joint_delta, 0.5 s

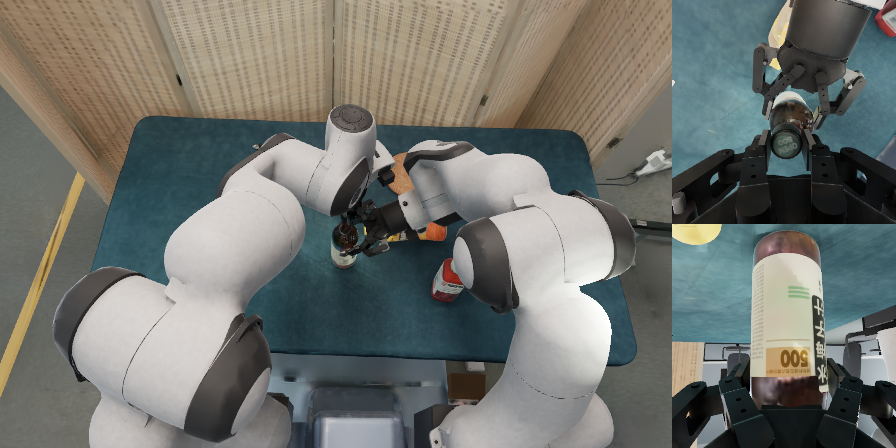R joints 18 25 -6 -128 75 108 -16, 424 50 120, -29 86 -42, -95 -31 1, 61. L joints -16 -7 -8 -138 -2 131 -12, 435 54 234, 1 -1 -100, -83 -56 0, 28. Camera -45 59 1135, 45 2 -89, 6 -100 1

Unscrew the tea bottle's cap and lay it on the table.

R500514501509495499488460 L502472493493498475485472
